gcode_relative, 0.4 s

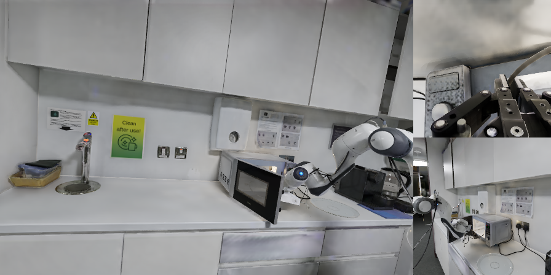R 707 -72 65, 69 -41 -59, 58 81 11, 9. Camera -114 973 488, 86 -51 -10, -50 -86 12

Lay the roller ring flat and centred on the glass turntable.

G91 G1 X0.0 Y-0.4 Z0.1 A0.0 B0.0 C0.0 S0.2
